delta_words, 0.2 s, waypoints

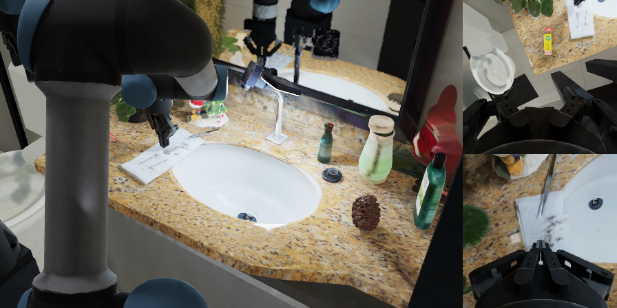R -172 820 1082, 5 100 4, 65 0 -76, 2. L -460 591 1037, 0 100 -1, 61 0 -79, 85. Camera 852, 0 62 78, 100 0 0

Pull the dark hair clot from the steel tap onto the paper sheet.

R up 1 tipaway 0 open 14 L right 0 open 1
